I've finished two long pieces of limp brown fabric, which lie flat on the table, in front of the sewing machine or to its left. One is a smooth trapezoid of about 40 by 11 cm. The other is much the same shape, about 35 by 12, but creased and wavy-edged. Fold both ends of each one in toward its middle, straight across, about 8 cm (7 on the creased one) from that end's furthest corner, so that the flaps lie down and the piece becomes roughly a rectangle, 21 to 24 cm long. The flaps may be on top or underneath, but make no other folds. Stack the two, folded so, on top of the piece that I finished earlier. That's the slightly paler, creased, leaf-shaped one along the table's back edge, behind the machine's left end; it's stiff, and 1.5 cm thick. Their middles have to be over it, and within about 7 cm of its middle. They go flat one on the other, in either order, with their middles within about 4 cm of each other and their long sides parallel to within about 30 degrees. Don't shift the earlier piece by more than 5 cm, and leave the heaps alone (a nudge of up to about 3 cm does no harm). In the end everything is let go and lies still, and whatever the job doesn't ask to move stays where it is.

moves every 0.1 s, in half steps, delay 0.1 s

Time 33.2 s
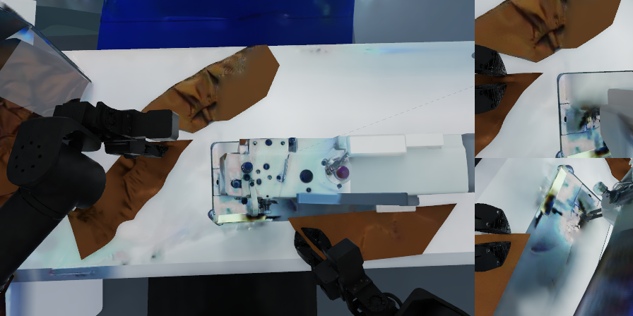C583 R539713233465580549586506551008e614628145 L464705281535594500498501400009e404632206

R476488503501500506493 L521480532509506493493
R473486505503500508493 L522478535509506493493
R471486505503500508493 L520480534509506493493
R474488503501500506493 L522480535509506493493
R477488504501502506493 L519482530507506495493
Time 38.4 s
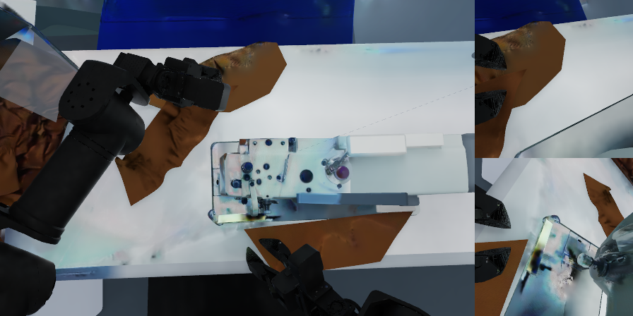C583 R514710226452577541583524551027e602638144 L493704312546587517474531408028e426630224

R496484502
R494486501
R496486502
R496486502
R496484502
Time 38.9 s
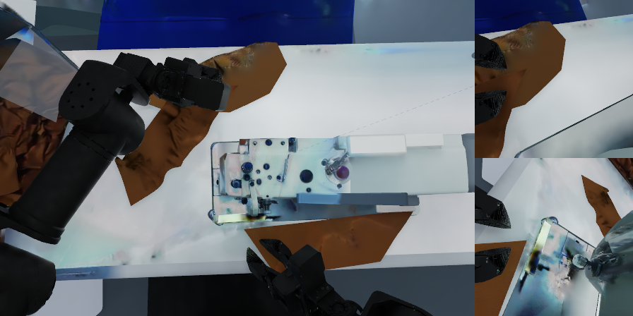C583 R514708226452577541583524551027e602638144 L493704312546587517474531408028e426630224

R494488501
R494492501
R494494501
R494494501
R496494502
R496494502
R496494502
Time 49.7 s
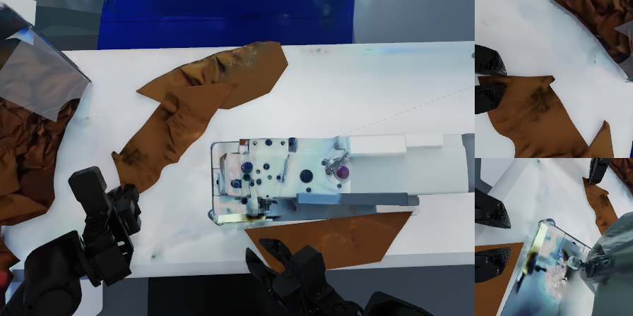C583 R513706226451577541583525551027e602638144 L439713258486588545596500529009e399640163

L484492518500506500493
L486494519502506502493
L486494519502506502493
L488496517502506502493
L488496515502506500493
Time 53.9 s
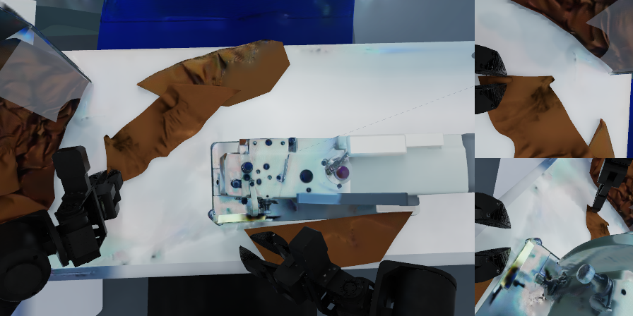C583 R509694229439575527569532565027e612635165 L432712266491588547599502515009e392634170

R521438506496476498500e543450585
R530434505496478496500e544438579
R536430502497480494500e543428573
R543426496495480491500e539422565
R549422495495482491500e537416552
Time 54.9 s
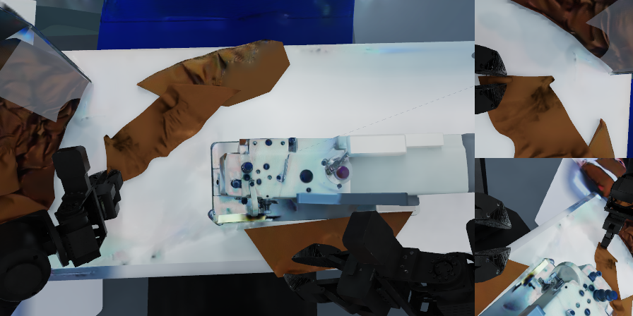C583 R526656222441581497549539578027e630600191 L432712266491588547599502515009e392634170

R535424474494498495500e516430486
R529428475496500498500e514440481
R522438478498500498500e510450477
R516446480498500500500e508460479
R514456481e506468481
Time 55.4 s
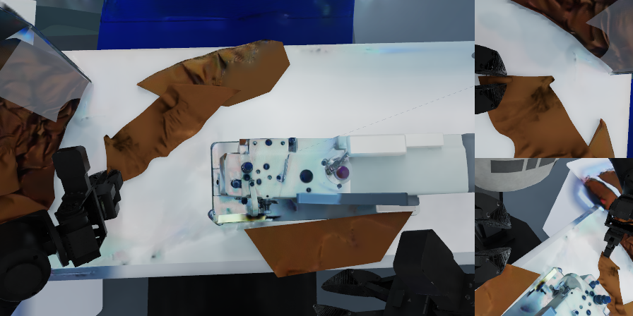C583 R533638215443582491548542577027e634585188 L432712266491588547599502515009e392634170

R510468485498502500500e504478482
R505480492e503486490
R502494498e500494496
hold
hold
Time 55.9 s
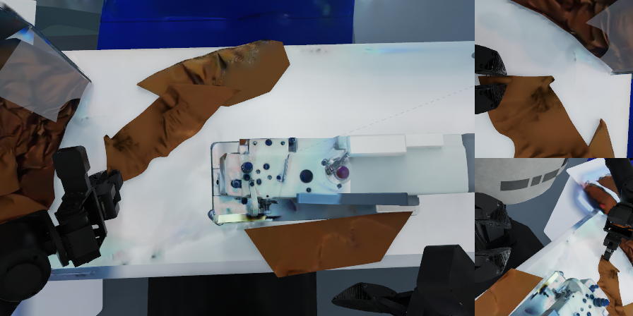C583 R534633212443581491549543576027e635580185 L432712266491588547599502515009e392634170

hold
hold
R497500508500500502500e500502502
R489498529499504506500e497508512
R478496560501510512500e493520523
R466496591502514518500e490530537
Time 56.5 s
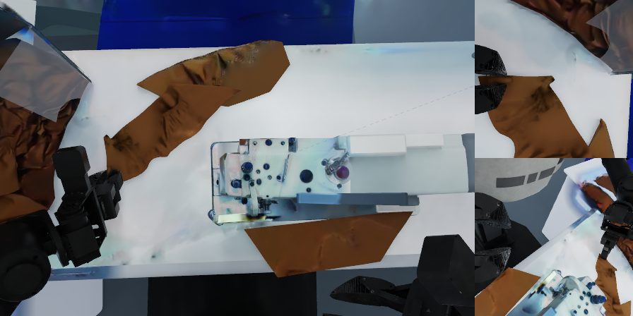C583 R533633216441580492549544575027e634582187 L432712266491588547599502515009e392634170

R459500616502516520500e485538549
R455510636500518522500e477544562
R452522652500520522500e469548569
R452538664500522520500e460550574
R452558666501520514500e449550579
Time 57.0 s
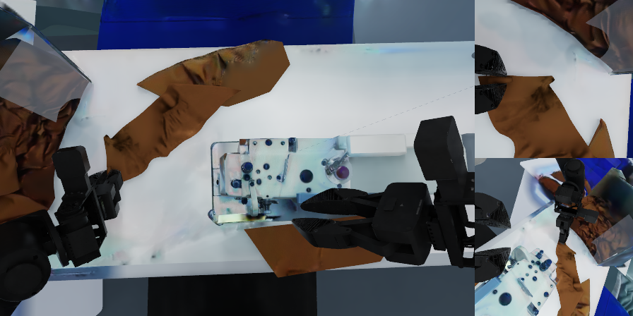C583 R522635250427568504552551568027e629592200 L432712266491588547599502515009e392634170

R453582662501518510500e439548584
R450602654502516504500e429546583
R453622640504512496500e421542580
R454632626507506491500e411536577
R460638608510500485500e406530570
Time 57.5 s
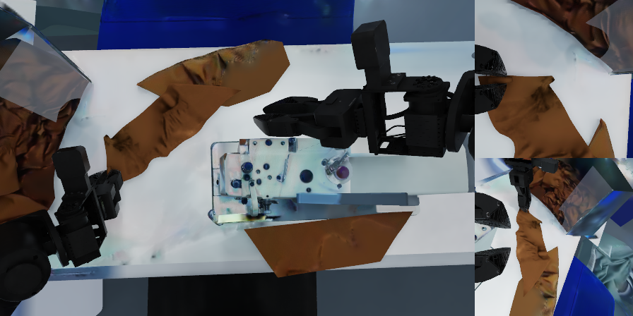C583 R510663293427565518560549563027e610604222 L432712266491588547599502515009e392634170

R466638591514494479500e403522564
R472630575517490474500e404516556
R479618564517486470500e402512548
R484598557519482470500e405508540
R491580549519480472500e414504531
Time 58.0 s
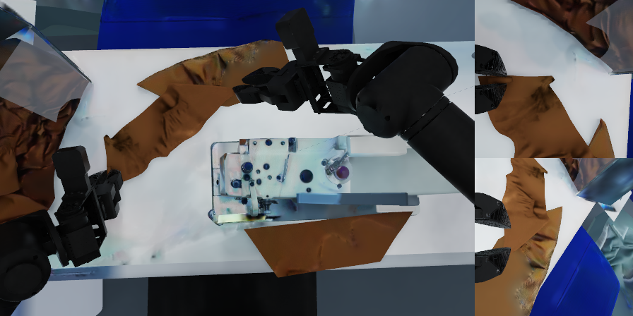C583 R504691311439576523562527574027e589608234 L432712266491588547599502515009e392634170

R496564540519478474500e423502522
R498548534517480476500e434500517
R501532528514484477500e444498512
R500518522512488483500e459498508
R499508514507492491500e476498503
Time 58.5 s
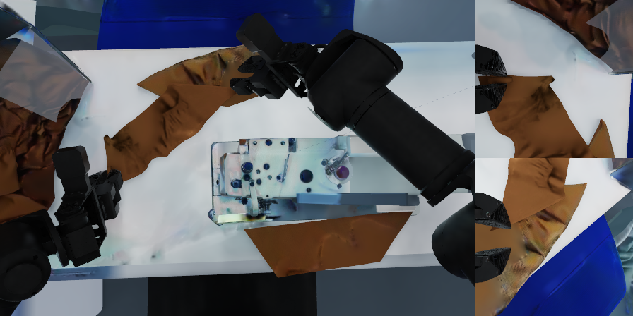C583 R503704321453584526551501586027e572609239 L432712266491588547599502515009e392634170

R499504506e488500503
hold
hold
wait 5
R500512498
R500522498
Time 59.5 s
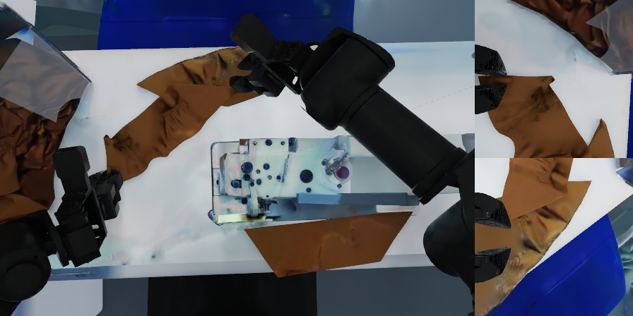C583 R503705322454585527550500587027e569609240 L432712266491588547599502515009e392634170

R501530494
R501526494
R501520494
R501520494
R501514494
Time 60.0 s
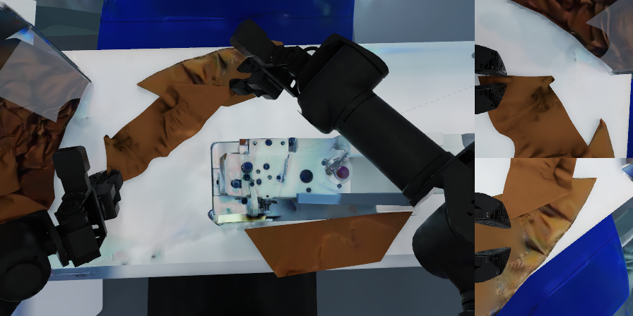C583 R503710322454585527550499587027e567611239 L432712266491588547599502515009e392634170

R501510488 L498500500
R499504486 L498500500
R502506484 L496500498
R501504486
R501502488
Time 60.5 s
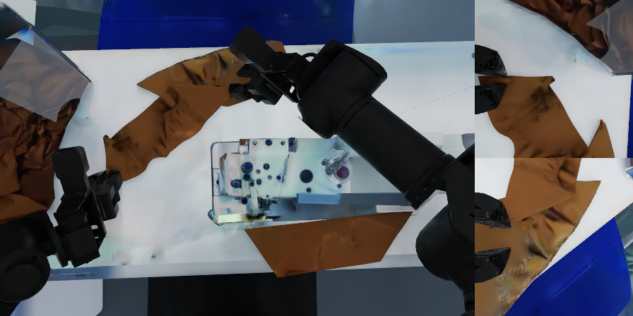C583 R503711319454585527549499587027e569612238 L432712266491588547599502515009e392634170

R501502488 L498500500
R501502488 L496500498
R501502488 L496500498
R501502488
R501502488 L498500500
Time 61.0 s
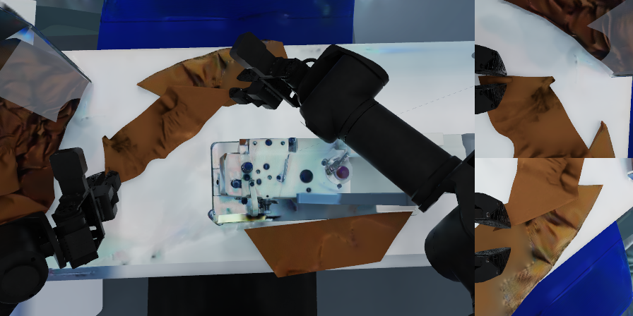C583 R503711317454585527549499587027e572612238 L431712265491588547599502515009e392633170

R501502492
R499502492 L498500498
R499502492 L498500498
R501502490 L496500498
R501502488
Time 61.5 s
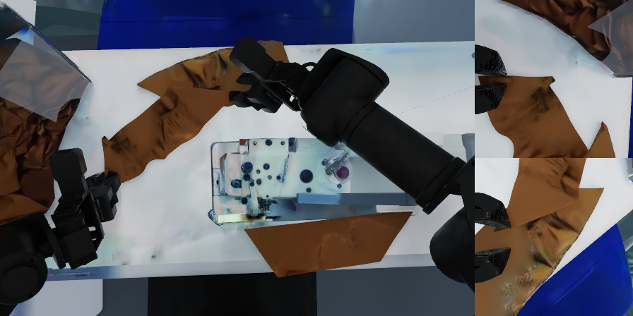C583 R503711315454585527549499587027e574612238 L431712265491588547599502515009e391633170

R501502488
R499502488 L498500498
R499502490
R499502492
R500502496
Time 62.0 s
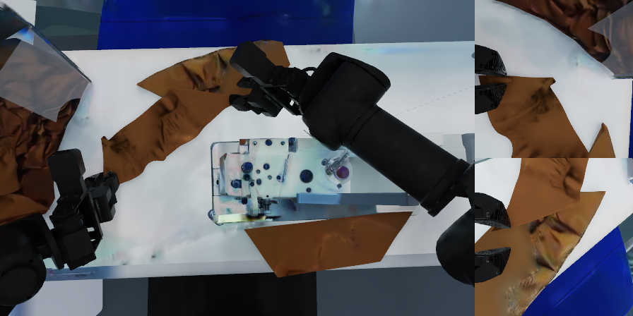C583 R503711313454585527549499587027e575612237 L430712265491588547599502515009e391632169

hold
hold
hold
hold
hold
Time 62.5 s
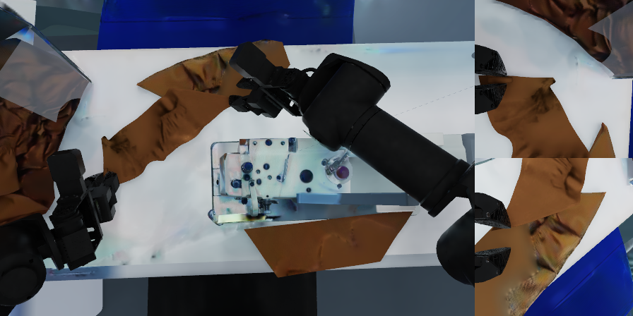C583 R503711313454585527549499587027e576612237 L430712265491588547599502515009e391632169

hold
hold
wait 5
R505496509
R508494517
R508492521498500498500
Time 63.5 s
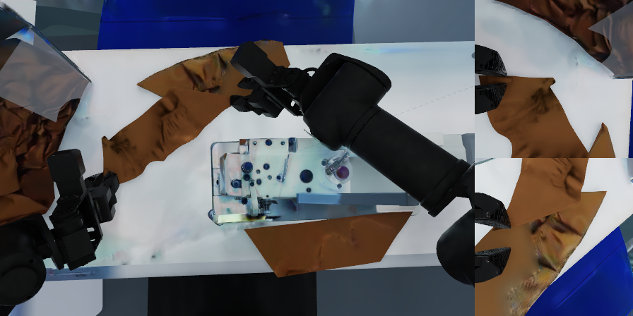C583 R504712313454585526550500587027e575612237 L430712265491588547599502515009e391632169

R504490521
R506492519
R508494517
R504494515
R501494512
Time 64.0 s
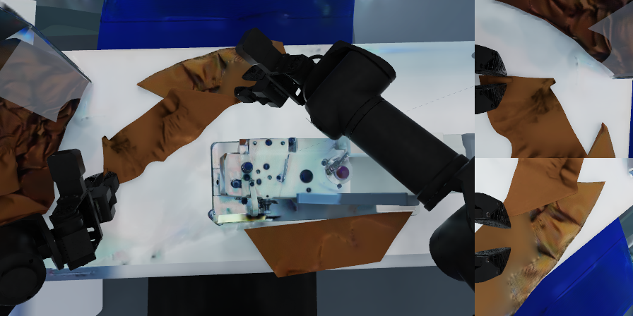C583 R506710318455586526550501586027e572611238 L430712265491588547599502515009e391632169

R501496508
R503498508
R501500510500498498500
R503502510
R501500510
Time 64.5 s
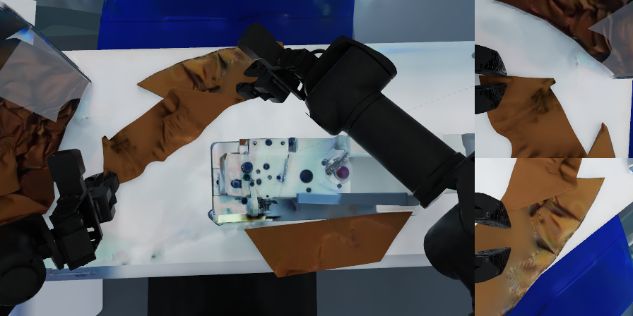C583 R507710320455586525550500587027e570611239 L430712265491588547599502515009e391632169

R503502510
R501502510500498498500
R501502508
R501500506
R502502504
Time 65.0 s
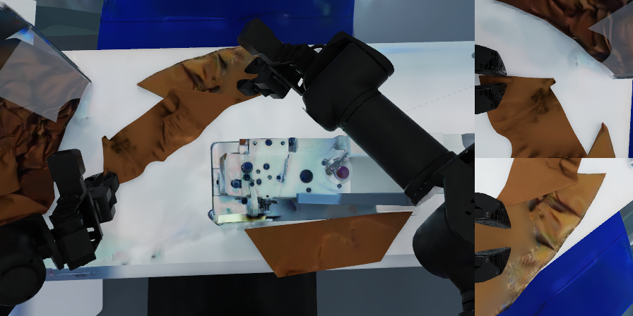C583 R507711322456586525550500587027e567611239 L430712265491588547599502515009e391632169

R498506502
R496508500
R498510498
R498506498
R498504498
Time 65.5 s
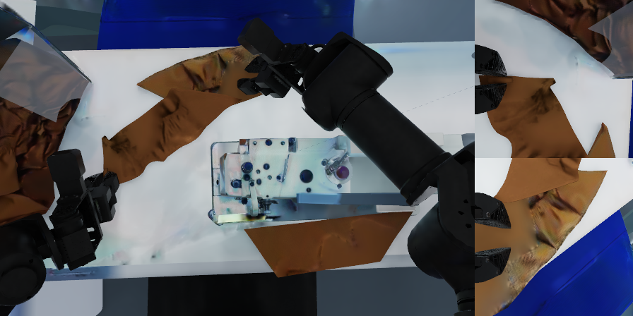C583 R507712322456586525550500587027e565611239 L430712265491588547599502515009e391632169

hold
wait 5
R500504498
R500508496
R500506496
R500504498
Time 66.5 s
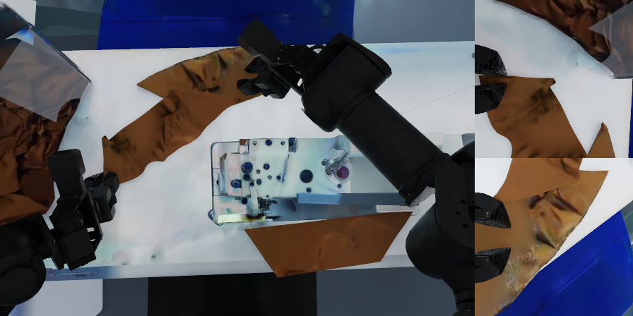C583 R507712322456586525549500587027e565612239 L430712265491588547599502515009e391632169

R502504498
R500504498
R500504496
R502504496
R502504496
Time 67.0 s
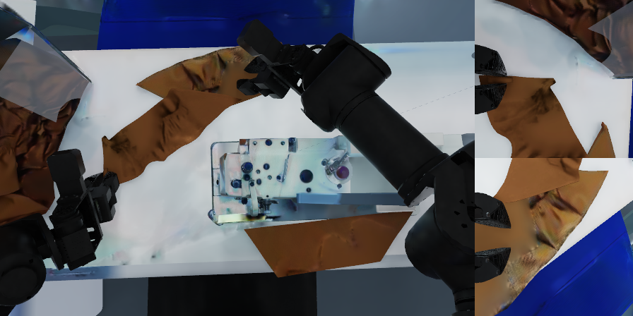C583 R507712322456586525549500587027e565612239 L430712265491588547599502515009e391632169

R502504498
R502504498
hold
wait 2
R501500492
R499500486
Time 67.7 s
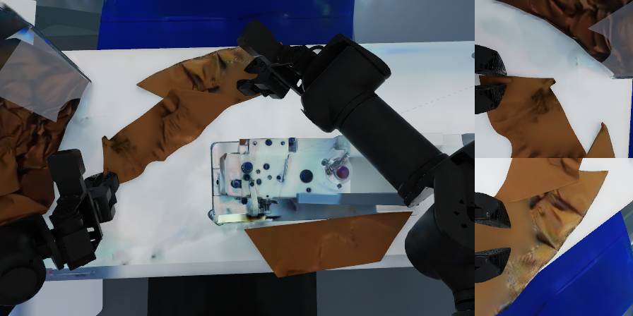C583 R507713322456586526549499587027e565612239 L430712265491588547599502515009e391632169

R500500484
R498498486
R497498488
R497498490
R497498490
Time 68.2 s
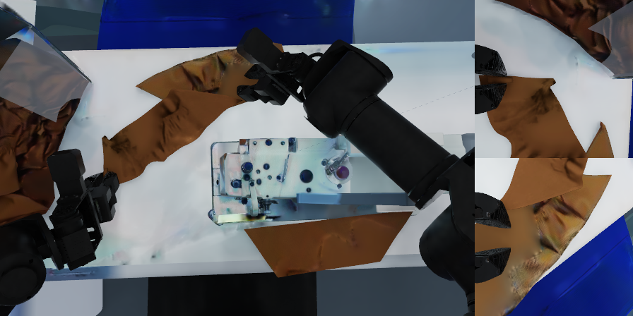C583 R507713319456586525549499587027e570612238 L430712265491588547599502515009e391632169

R497498490
R497498490
R497498492
R497496492
R497496492
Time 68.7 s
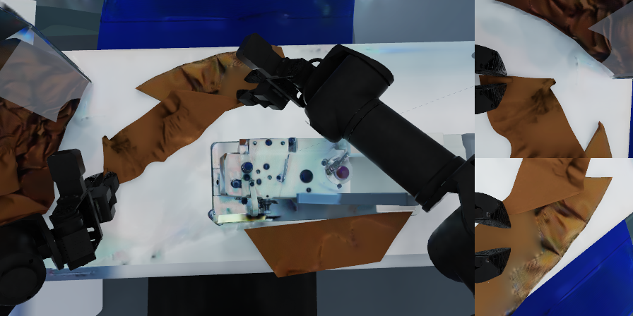C583 R507713316456586525549499587027e573612238 L430712265491588547599502515009e391632169

R497496492
R497496492
R497496492
R497496492
R498496496
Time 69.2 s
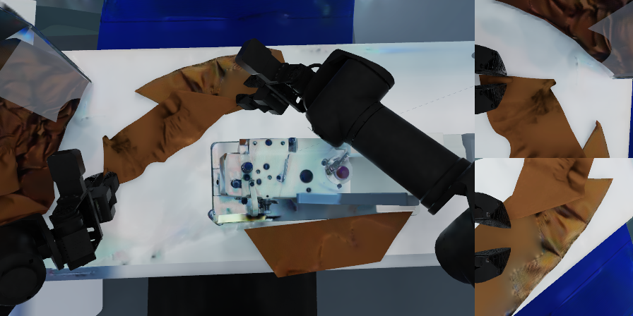C583 R507713314456586525549499587027e575612238 L430712265491588547599502515009e391632169

hold
R500496504
R500496504
R498496504
R498496504
R500496504
R500498502
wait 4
R496486502
R494474499500498500500
R492466501500494502500
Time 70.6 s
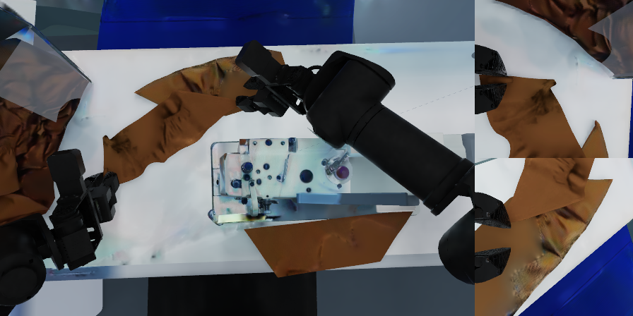C583 R506711312456587524549500587027e576611238 L430712265491588547599502515009e391632169

R494472503
R486486501504490502500
R477496493504484502500
R475498491504482504500
R477498493504484504500
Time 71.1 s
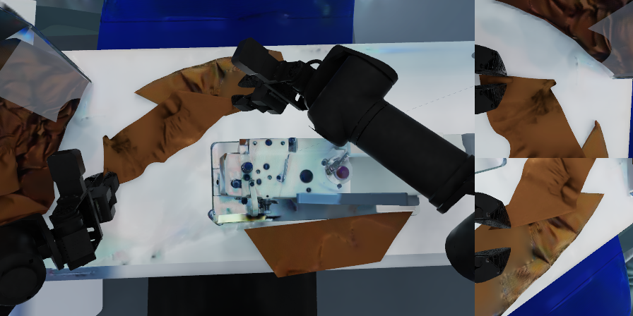C583 R503708312452585522541500591027e577610238 L430712265491588547599502515009e391632169

R488500497502490500500
R488502497502490500500
R484498496502488502500
R484498496502488502500
R484500496502490502500
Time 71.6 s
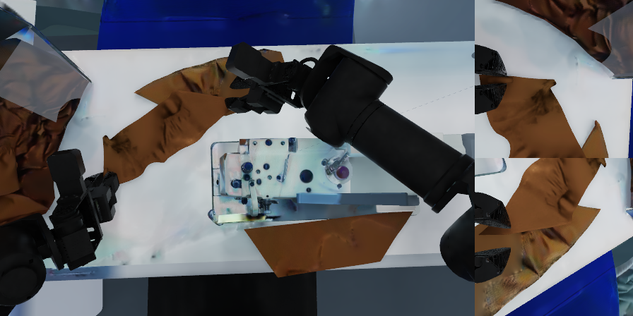C583 R499708310448584518531499595027e575610238 L430712265491588547599502515009e391632169

R486500497502490502500
R488500497502490502500
R490502497502492502500
R492502497
R492504495502494500500
